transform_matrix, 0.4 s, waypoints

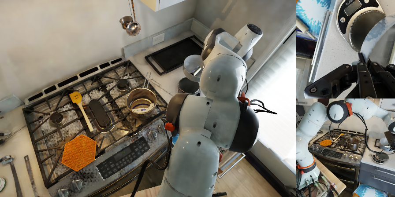R 612 -450 196, 17 13 -98, 76 62 21, 4. Camera 99 36 903, 53 -12 -84, -22 -97 0
matrix: -0.630 0.758 0.168 0.612 0.777 0.616 0.131 -0.450 -0.005 0.213 -0.977 0.196; gripper: 0.004

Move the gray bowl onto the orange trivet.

matrix: -0.619 0.771 0.149 0.598 0.785 0.607 0.123 -0.441 0.004 0.193 -0.981 0.225; gripper: 0.000
